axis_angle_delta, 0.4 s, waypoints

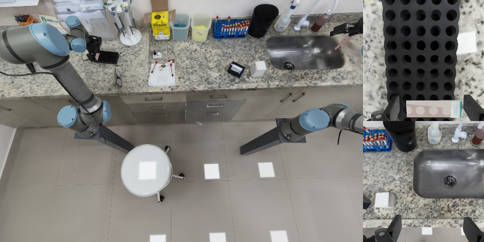R 363 -715 399, 47 2 -88, 2 -100 -1, 87. L 531 674 25, 3 0 -100, -100 8 -3, 88. Camera -309 27 1039, 32 2 -95, 2 -100 -1

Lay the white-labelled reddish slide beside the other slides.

right position: 0.0 0.0 0.0
left position: 0.0 0.0 -0.1; rotation: -0.37 -0.93 0.02 0.6; gripper: 7.3
